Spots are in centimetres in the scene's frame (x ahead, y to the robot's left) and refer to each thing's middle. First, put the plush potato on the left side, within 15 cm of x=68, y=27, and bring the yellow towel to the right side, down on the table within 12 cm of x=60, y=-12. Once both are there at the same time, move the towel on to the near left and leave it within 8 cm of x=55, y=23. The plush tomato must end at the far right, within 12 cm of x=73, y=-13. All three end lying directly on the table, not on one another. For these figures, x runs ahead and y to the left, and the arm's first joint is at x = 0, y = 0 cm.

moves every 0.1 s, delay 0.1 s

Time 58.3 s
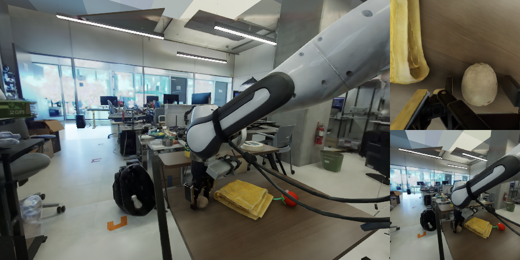C510 R508591374499600499434499425066e587479296

R498500498
hold
hold
hold
hold
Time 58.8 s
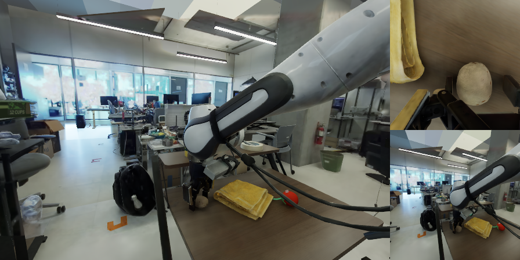C510 R507591373500600500434500425066e586480295

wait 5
R500489500
R500479500
R501460499
R504443498
R525435497
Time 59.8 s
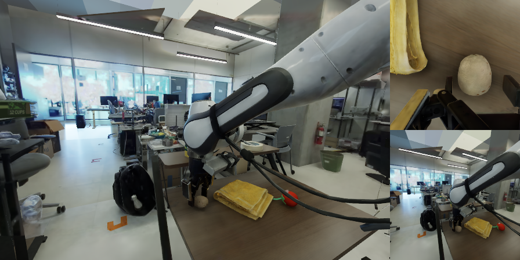C510 R505586375499600501434500425066e586477295

R546433495
R573452494498502498517
R590471493498504498517
R600488490498506499514
R602497487498507500505
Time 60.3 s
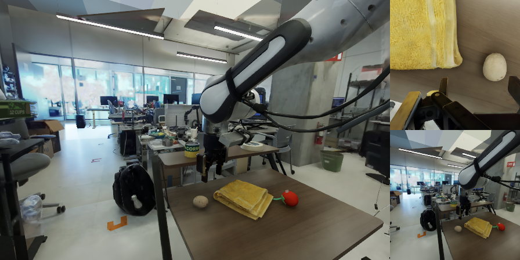C510 R521569380500600501429501429081e592454296

R599499485499507500500
R596496484499507501500
R588494484500507501500
R582492485500507502500
R573491486500507502500
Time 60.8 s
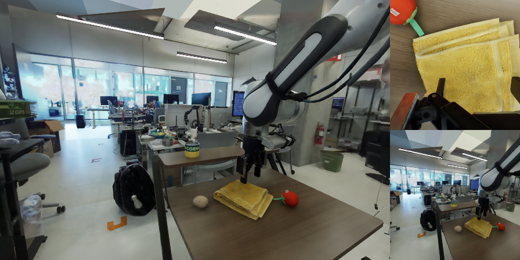C510 R557571383502600499420501440083e603439298

R566492486501507502500
R557492487501507502500
R550493488501507502500
R541493488501507502500
R536493489501507502500
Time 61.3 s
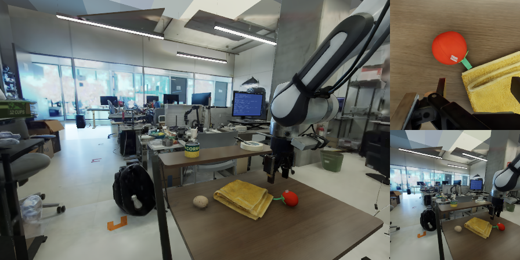C510 R581571383501600499413500451083e612432298

R528493490501507501500
R523493490502507501500
R513493490502505501500
R506493489502503501500
R502493489
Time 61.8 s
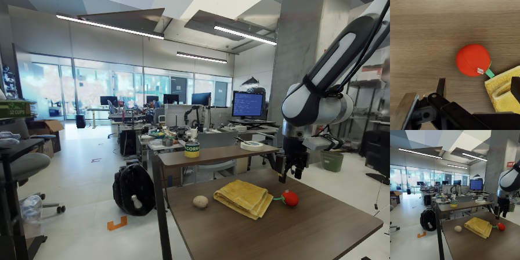C510 R591571383501600499409500460083e615430298

R500493490
R500493490
R500494491
R500495490
R500497490
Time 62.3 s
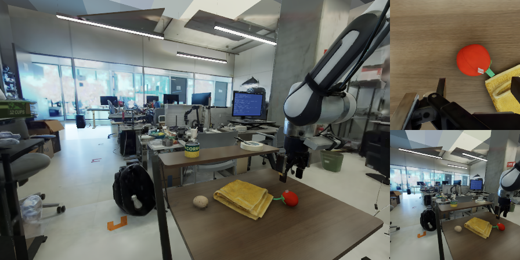C510 R591570383500600500408500461083e615428298

R500499493
R500500496
hold
R500502502
R500502502
